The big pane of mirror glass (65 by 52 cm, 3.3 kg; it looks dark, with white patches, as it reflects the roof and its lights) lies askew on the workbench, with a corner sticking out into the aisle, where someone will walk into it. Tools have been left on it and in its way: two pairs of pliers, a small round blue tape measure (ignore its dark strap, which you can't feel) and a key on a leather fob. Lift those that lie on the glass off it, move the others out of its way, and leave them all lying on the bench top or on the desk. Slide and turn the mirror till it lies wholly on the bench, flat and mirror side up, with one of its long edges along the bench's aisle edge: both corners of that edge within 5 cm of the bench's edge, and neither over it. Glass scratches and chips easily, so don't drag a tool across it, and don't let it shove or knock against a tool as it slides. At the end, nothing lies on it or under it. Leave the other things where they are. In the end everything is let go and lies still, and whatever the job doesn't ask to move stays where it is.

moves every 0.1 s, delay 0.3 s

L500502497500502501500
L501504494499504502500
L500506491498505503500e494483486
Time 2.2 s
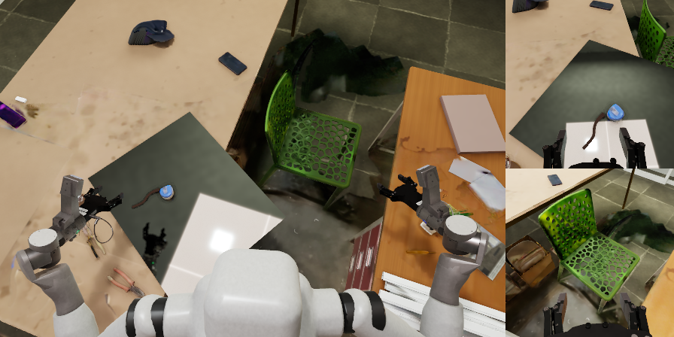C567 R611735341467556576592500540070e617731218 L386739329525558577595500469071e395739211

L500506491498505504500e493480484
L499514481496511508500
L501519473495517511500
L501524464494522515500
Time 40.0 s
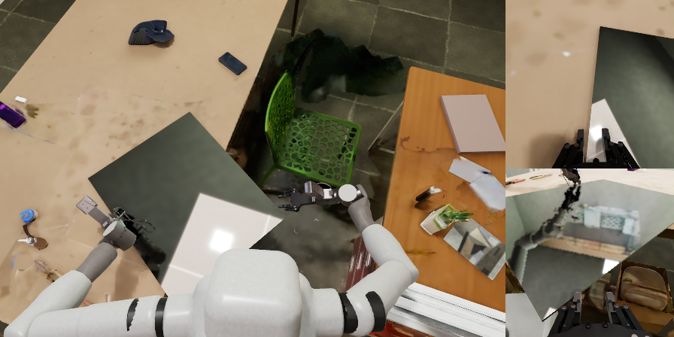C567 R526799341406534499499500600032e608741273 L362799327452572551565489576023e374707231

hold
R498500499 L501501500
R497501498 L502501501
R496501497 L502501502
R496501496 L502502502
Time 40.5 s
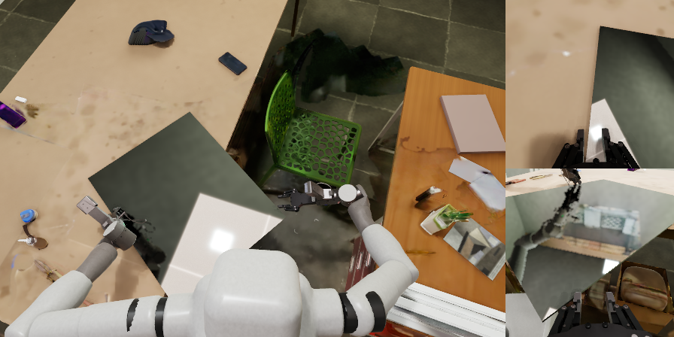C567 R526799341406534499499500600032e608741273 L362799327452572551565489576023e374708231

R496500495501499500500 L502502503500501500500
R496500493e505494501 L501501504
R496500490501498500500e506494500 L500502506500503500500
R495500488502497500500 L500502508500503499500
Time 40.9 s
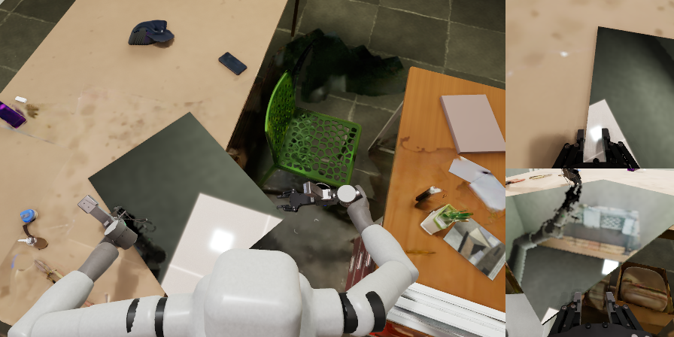C567 R525799341406534500499499600032e608740272 L362799329452571551565489575023e375710230

R494500487503497500500 L499502510500504499500
R494501485503497500500 L499502512500504499500
R493501483503497500500 L499502513500504499500
R493502482503496500500 L499502514500505499500
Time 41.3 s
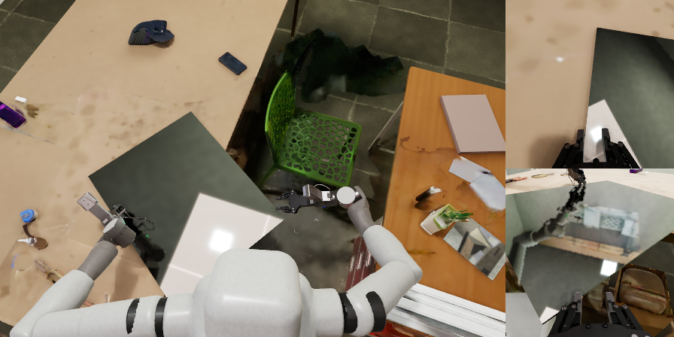C567 R524798339406534499498496600031e610739272 L361799332454571553568490573023e375711231

R492502481503496500500 L499502515500505499500
R491502481503496500500 L499502516500505499500
R490502480504496500500 L500502517500505499500
R490502480504496500500 L500502516500506499500
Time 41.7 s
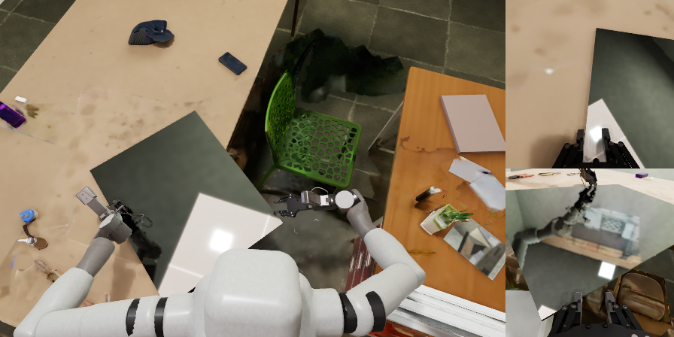C567 R522798334406534498494490599031e611739269 L359799337457571555572490569024e376714232

R490502480503496501500 L501502516501506498500
R490502480503496501500 L501502515500505498500
R491503482502497500500 L502502514500504499500
R492502483502497500500 L502502512500504499500
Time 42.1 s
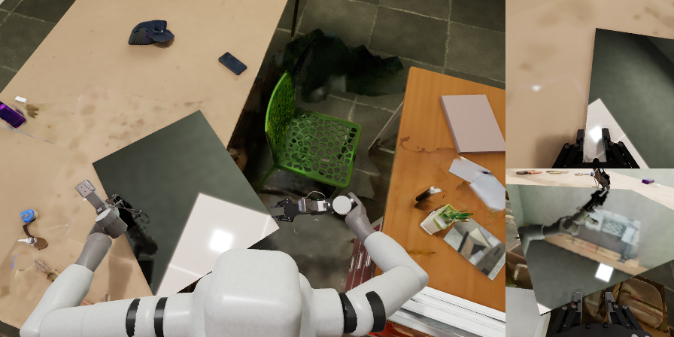C567 R519797329406533497491483598031e613738267 L357799343461571559577490563024e376717233

R494502486 L503502509500503499500
R495502488500498500500 L504502507
R496503491 L505502504
R497503493 L505502501
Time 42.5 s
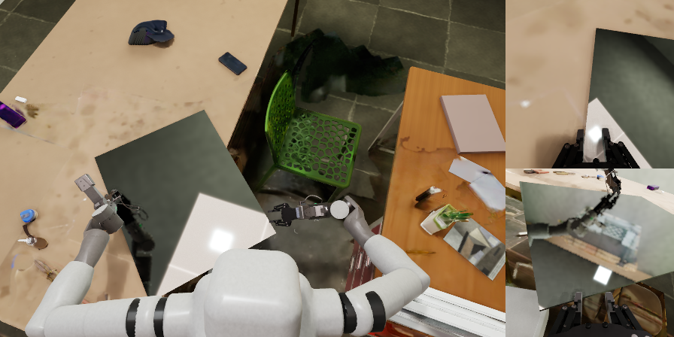C567 R517797325406533496489479597030e613738266 L356799348464571560580490560024e377719235

R498503494 L505502500
R498503494 L505502501
R498503494 L505502501
R498503494 L505502500
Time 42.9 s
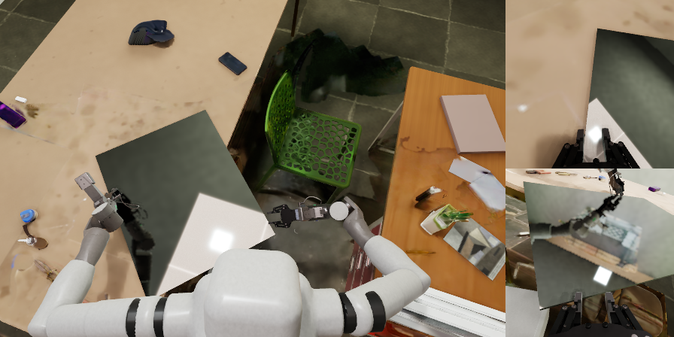C567 R516797324406533496488479597030e614738265 L355799349463571560580490560024e377720236

R498503494 L505502500
R498503494 L505502500
R498503494 L505502500
R498503494 L505502500
R498503494 L505502500
R498503494 L505502500
R498503494 L505502500
R497503493500498500500 L504502503500502499500
R496503491 L504502505500503499500
R494503489501498500500 L504502507500503499500
R493502488502498500500 L503502508500503499500
R492501486503497500500 L503502510500504499500
R491501486503497500500 L503502512500505499500
R490501485503497501500 L503502514500505499500
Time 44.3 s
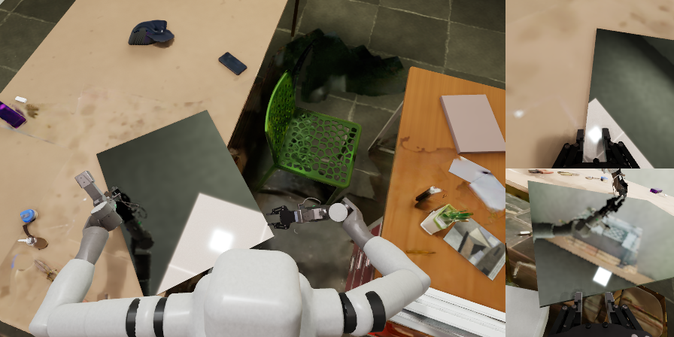C567 R515798322406533495487476596030e614738265 L355799351465571561581490557024e378721237

R490501484503497501500 L503503516500505498500
R488501483504496501500 L504503517500506498500
R487501482504496501500 L504502517500506499500
R500500500500500500500 L500500500500500500500
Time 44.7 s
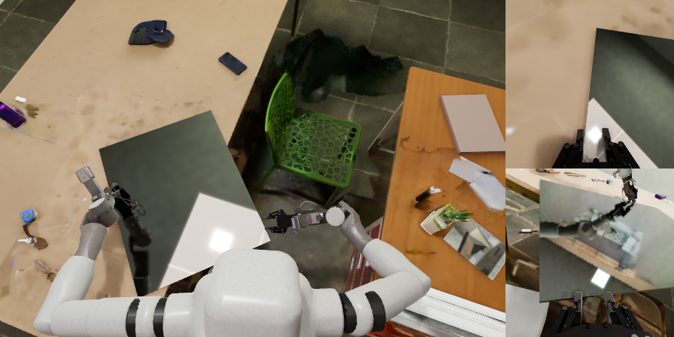C567 R512798318406533494484471594030e614739264 L354799357470571564585490552024e379723239

R500500500500500500500 L500500500500500500500
R502500504
R500497503 L499500502
R501497504
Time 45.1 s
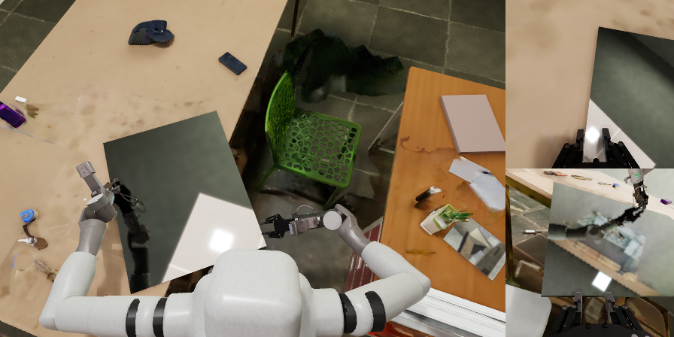C567 R510799314406533492481470594031e614739263 L355799360472571565587490548024e379725241

R501498504
R501498504
R501498504
R501499503
R501499502
hold
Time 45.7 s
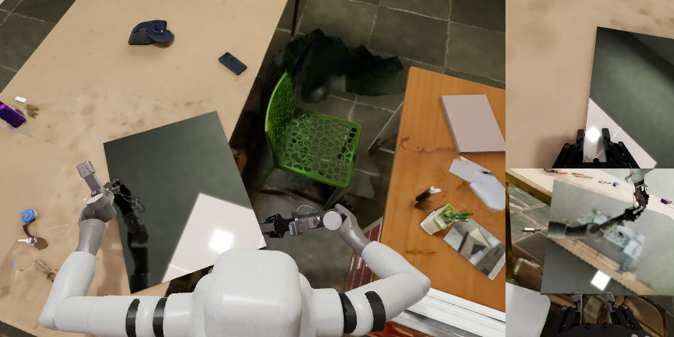C567 R510799315406533492481469593031e614739263 L355799360473571565587490548024e379725241

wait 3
R499500499
R497499498500499501500 L499501501
R495499497
R494500496 L500502500
R494501495 L501502502499501499500
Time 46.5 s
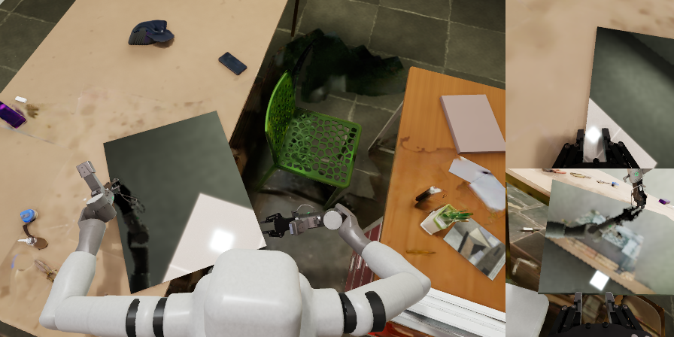C567 R510798315406533493482469593031e614739263 L355799360473571565587490548024e379725242

R493500493501499500500 L501502504
R491500490 L501501506500502499500
R490500488500498500500 L502502507500503499500
R490501487499497500500 L503502509500503499500
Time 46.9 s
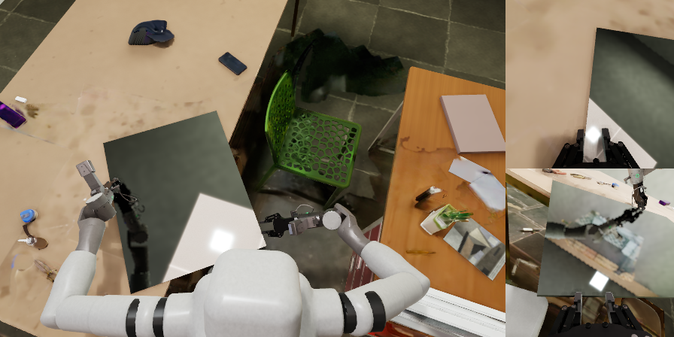C567 R509798315406533493482468593031e613739263 L354799361473571565588490547024e380725243

R489501486499497501500 L504502510500503500500
R489501485499496501500 L504502510500504499500
R489502485499496500500 L504502510500504499500
R488502485499497500500 L504502510500503499500
